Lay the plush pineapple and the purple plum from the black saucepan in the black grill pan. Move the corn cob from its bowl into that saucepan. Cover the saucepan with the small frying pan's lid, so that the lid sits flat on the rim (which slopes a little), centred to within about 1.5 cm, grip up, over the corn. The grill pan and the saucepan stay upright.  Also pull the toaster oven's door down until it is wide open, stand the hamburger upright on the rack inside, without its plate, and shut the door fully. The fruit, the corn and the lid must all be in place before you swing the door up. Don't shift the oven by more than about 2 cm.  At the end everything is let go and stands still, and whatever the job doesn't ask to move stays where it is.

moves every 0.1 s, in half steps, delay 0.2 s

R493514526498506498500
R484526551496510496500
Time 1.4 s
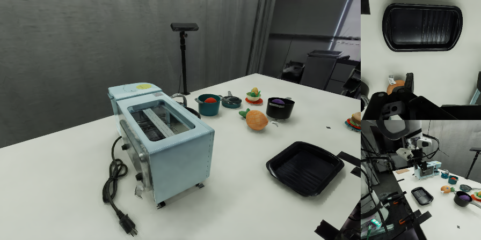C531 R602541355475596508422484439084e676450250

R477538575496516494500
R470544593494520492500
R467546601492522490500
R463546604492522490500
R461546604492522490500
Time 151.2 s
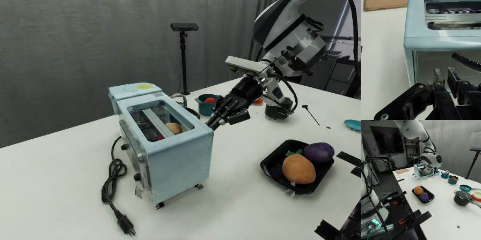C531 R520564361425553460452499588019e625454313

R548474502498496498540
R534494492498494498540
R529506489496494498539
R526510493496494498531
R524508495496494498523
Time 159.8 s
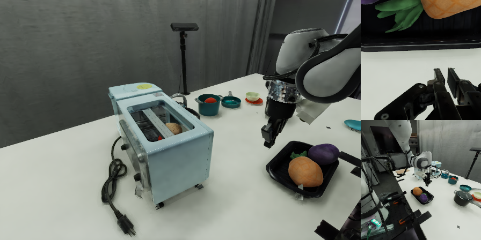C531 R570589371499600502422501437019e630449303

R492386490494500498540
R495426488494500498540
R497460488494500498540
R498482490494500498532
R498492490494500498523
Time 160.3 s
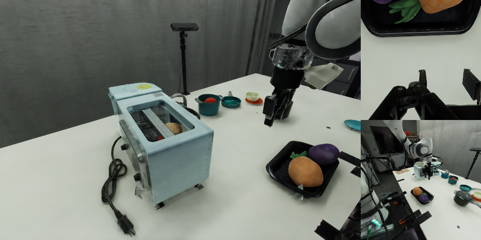C531 R569571371499600502422501437060e637444294

R496494490494500498515
R498494490494502498507
R496492494
R496492498
R498494502
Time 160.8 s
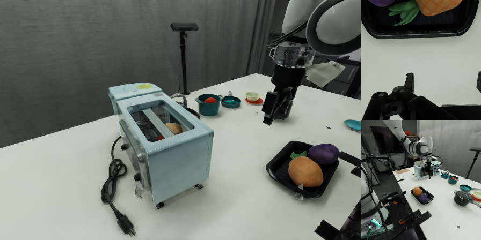C531 R569570370500600500422500437083e637444293

hold
hold
hold
hold
hold
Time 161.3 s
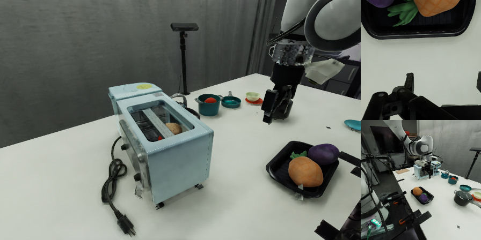C531 R569569370500600500422500438083e637444293

hold
hold
hold
hold
hold
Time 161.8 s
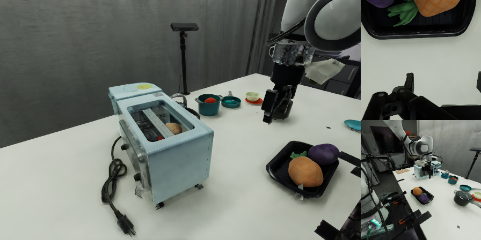C531 R569569370500600500422500437083e637444293

hold
hold
hold
hold
hold
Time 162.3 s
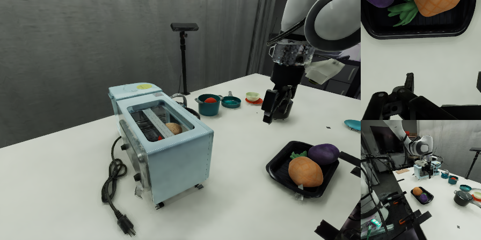C531 R569569370500600500422500437083e637444293

hold
hold
hold
hold
hold
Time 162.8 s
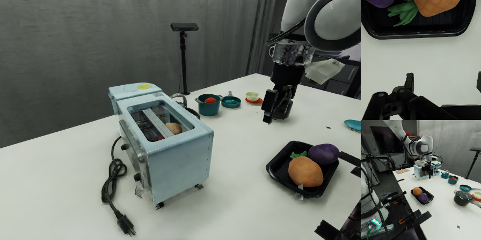C531 R569569370500600500422500437083e637444293

done
